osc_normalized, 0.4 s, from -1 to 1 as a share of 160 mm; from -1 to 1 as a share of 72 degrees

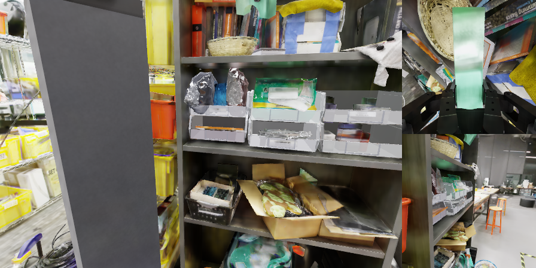R 542 30 183, 51 24 -82, 86 -20 48, 32. Camera -94 -382 -96, 65 72 -26, 74 -67 0

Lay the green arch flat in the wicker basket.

[0.065, 0.496, -0.101, -0.176, -0.116, 0.063, 1.00]
